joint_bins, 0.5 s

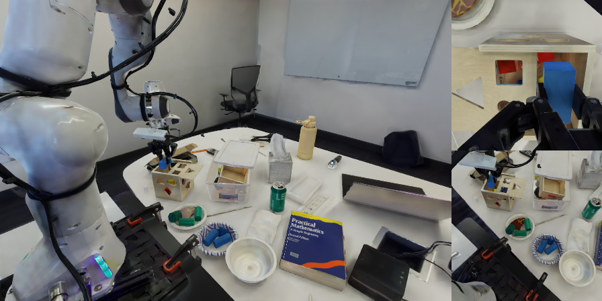R joints 23 28 16 -131 -18 156 24, 390 345 178, -2 -1 -100, -49 87 0, 30. Camera -16 -470 649, 63 65 -44, 71 -70 -2

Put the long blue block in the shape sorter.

130 134 124 130 126 133 129 1
